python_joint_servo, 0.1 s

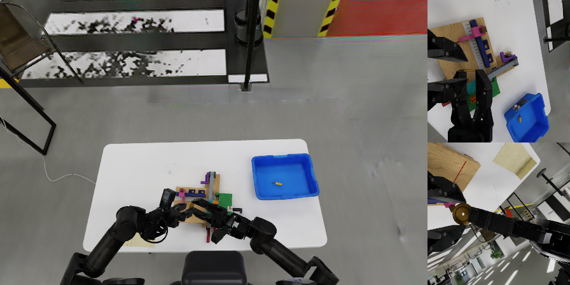R joints -15 -36 49 -105 26 -9 11, 386 91 162, 46 87 -20, 60 -14 79, 41. L joints -10 47 -11 -134 103 68 47, 367 115 184, 47 -42 -77, -46 -87 19, 31. Camera 55 -30 1339, 49 2 -87, 1 -100 -2
right.servo_j([-0.253, -0.622, 0.861, -1.832, 0.461, -0.159, 0.184])
right.gripper.move(0.041)
left.servo_j([-0.168, 0.823, -0.194, -2.336, 1.806, 1.180, 0.820])
left.gripper.move(0.031)

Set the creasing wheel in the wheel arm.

right.gripper.move(0.000)
left.servo_j([-0.177, 0.812, -0.210, -2.325, 1.787, 1.179, 0.810])
left.gripper.move(0.032)
